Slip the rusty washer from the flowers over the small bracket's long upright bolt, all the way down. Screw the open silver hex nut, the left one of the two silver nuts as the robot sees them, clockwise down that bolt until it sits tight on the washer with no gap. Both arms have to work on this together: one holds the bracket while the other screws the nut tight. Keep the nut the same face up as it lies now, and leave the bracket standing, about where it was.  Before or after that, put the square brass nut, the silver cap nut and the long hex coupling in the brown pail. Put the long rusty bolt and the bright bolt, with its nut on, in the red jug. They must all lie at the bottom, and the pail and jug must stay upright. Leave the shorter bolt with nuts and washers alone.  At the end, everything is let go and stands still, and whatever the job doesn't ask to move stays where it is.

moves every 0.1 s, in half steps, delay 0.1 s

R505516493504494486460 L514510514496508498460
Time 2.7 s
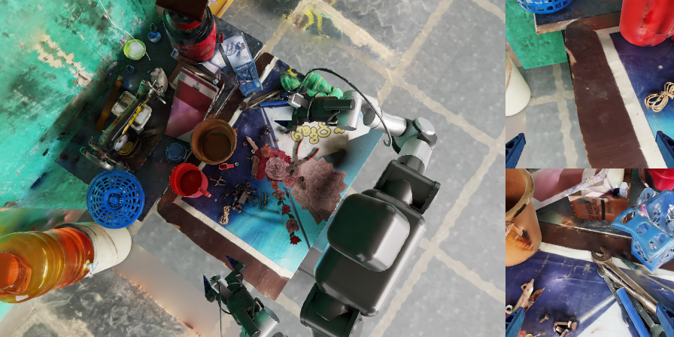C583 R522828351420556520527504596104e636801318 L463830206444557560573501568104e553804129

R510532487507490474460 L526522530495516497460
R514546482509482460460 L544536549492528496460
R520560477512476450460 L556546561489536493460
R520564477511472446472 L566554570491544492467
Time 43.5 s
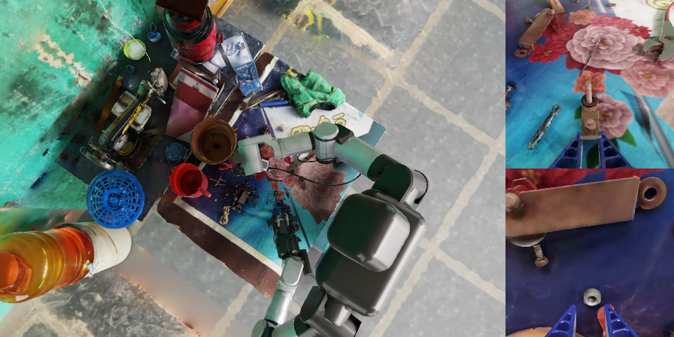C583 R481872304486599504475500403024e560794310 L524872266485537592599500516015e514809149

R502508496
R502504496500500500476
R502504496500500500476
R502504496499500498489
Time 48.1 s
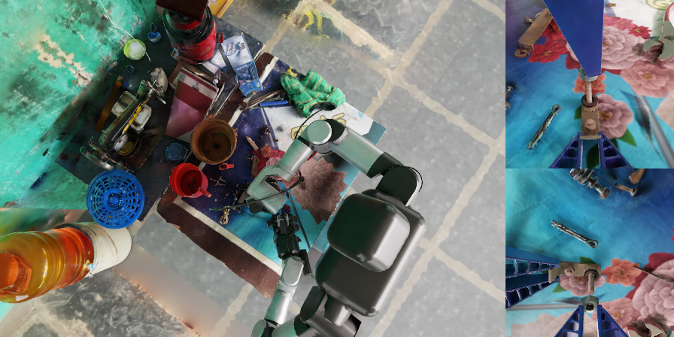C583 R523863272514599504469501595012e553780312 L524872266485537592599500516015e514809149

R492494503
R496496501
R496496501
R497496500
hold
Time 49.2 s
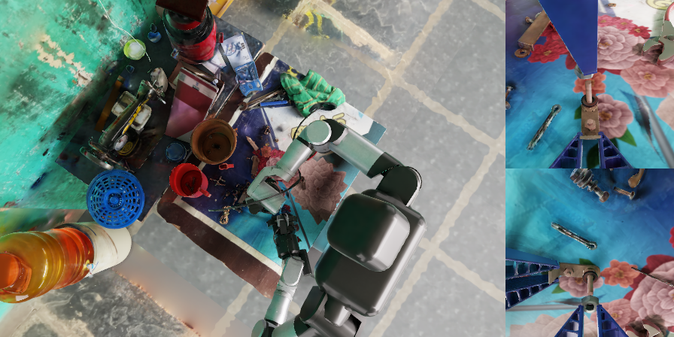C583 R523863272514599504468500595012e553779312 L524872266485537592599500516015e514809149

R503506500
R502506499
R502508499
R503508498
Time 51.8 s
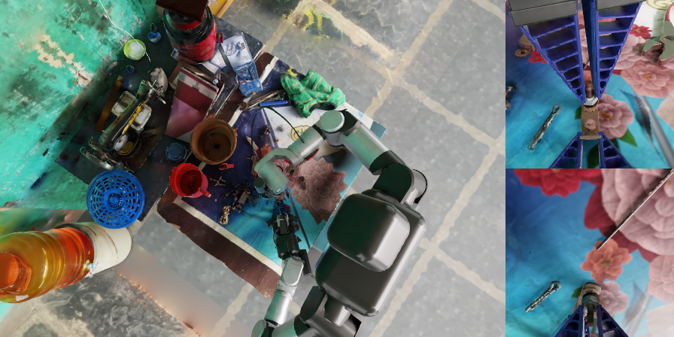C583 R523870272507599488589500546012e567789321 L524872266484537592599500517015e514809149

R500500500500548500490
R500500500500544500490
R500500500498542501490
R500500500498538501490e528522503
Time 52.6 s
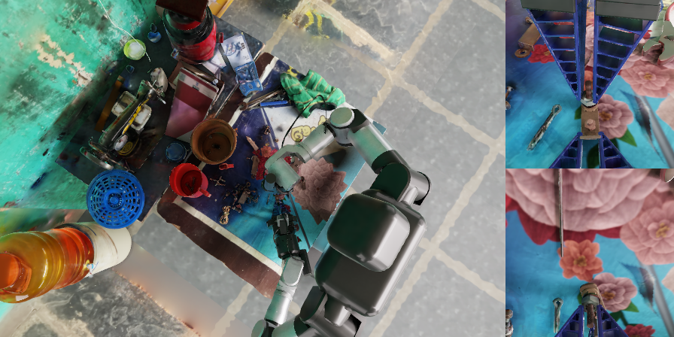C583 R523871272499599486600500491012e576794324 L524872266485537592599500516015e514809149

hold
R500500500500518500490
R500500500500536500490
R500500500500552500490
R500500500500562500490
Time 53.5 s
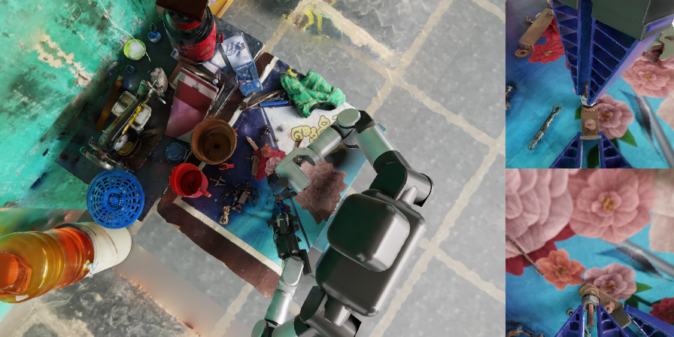C583 R522871272490599490576500435012e583799323 L524872266484537592599500517015e514809149

R500500500500540500490
R500500500500538500490
R500500500500534500490
R500500500500532500490
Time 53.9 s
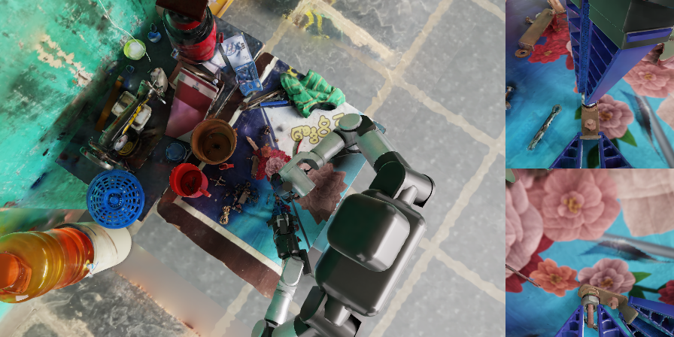C583 R523871272488599493554500416013e586804321 L524872266484537592599500517015e514809149

R498500501500518500490
hold
hold
hold
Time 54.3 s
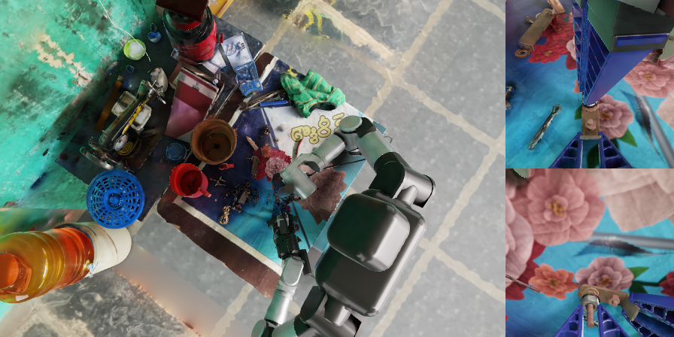C583 R523871273487599494545500411013e586805319 L524872266484537592599500517015e514809149

R498500501500502500515
R500500500500502500515
R500500500500500500511
hold
hold
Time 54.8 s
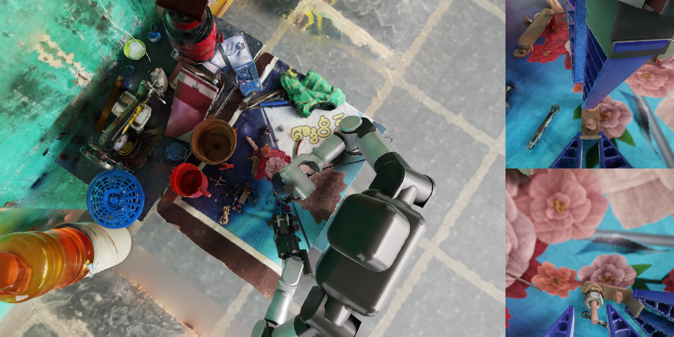C583 R522870273487599494544501410027e586805319 L524872266485537592599500516015e514809149

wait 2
R501480502
R501460502
R494434531 L500500500500500500521
R495422555 L500500500500500500521
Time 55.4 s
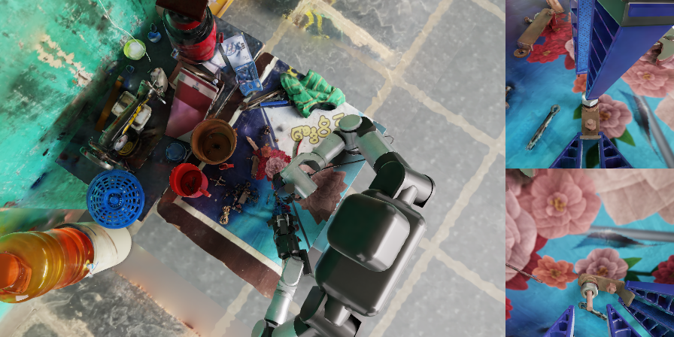C583 R523865273488599493544499410027e586803321 L524872266485537592599500516017e514808149

R492438557 L502484486500500500515
R495458545e504450540 L505466473
R499480524e499456531 L508460465
R495492509 L510462464
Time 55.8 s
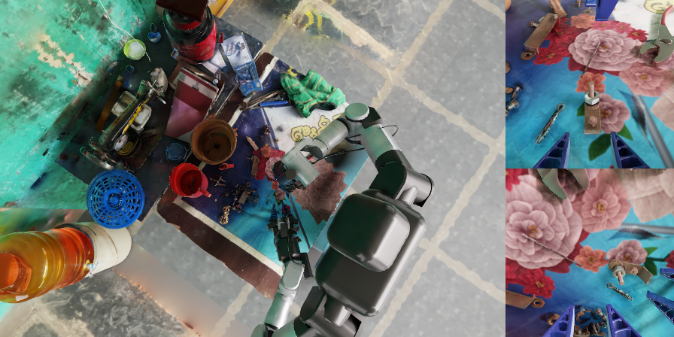C583 R523855283488599494544500410027e586796328 L524868262485537592599501516034e513806146

L505478478
L502492493
hold
hold
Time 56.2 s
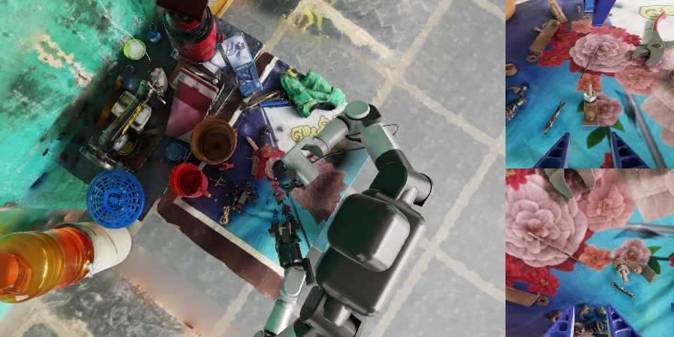C583 R523854283488599494544500410027e586794329 L525864258485537592599500516034e513802142

hold
hold
hold
hold
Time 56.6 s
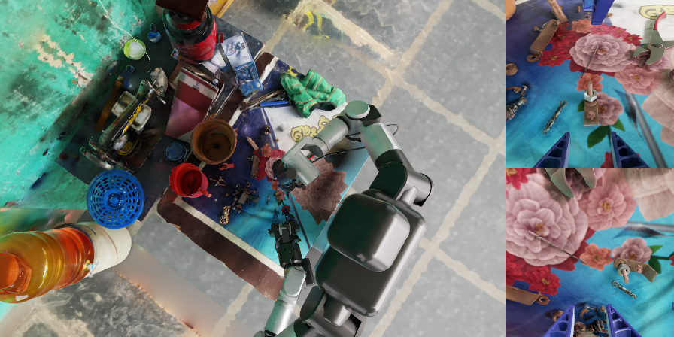C583 R522854283487599494544500410027e586794329 L525864258485537592599500516034e513802142

hold
hold
hold
hold
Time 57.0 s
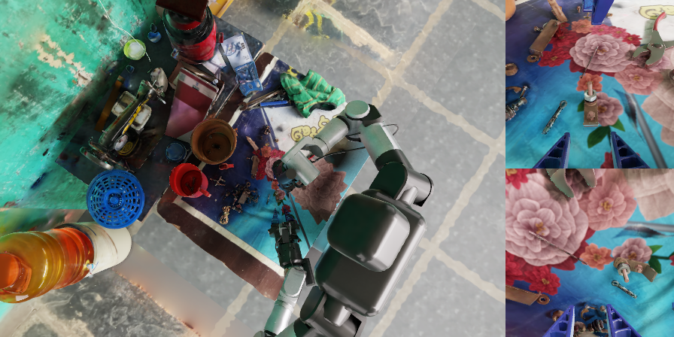C583 R522854283487599494544500410027e586794329 L525864258485537592599500516034e513802142

hold
hold
hold
hold
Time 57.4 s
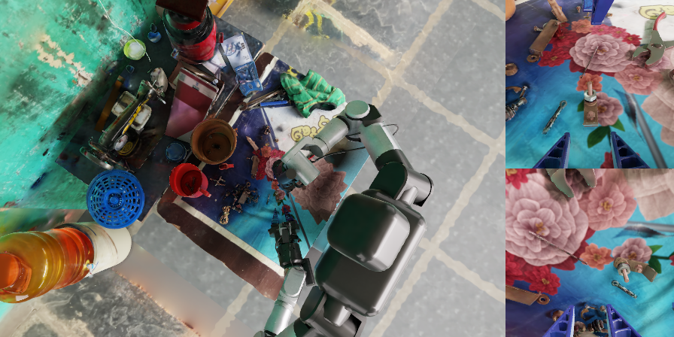C583 R522854283487599494544500410027e586794329 L525864258485537592599500516034e513802142

done
